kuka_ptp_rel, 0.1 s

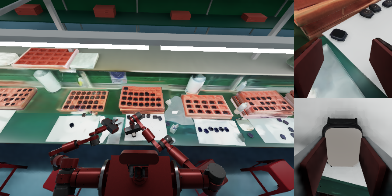R joints 154 -125 -110 -29 4 99 19, 430 94 32, 0 0 -100, 35 -94 0, 32. L joints -104 -48 152 -130 2 49 -41, 503 244 146, 65 -54 -54, -64 -77 0, 46. Camera -77 -17 1269, 62 -2 -78, 1 -100 2

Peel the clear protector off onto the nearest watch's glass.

R: GRIP(26.5)
L: PTP_REL {A1 0.08, A2 0.12, A3 -0.44, A4 -0.03, A5 -0.48, A6 -0.29, A7 0.51}
L: GRIP(46.5)
